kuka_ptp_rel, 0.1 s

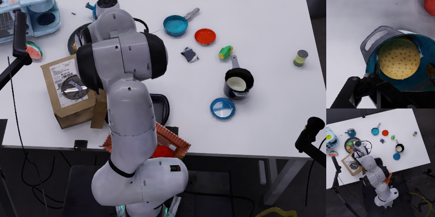R joints 12 25 3 -115 -3 141 17, 586 154 67, 0 0 -100, 1 100 0, 74. Camera -352 -80 1293, 52 3 -86, 5 -100 0

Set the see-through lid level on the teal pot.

PTP_REL {A1 -0.01, A2 -1.62, A3 0.13, A4 0.05, A5 0.01, A6 -1.61, A7 -0.30}
GRIP(73.8)
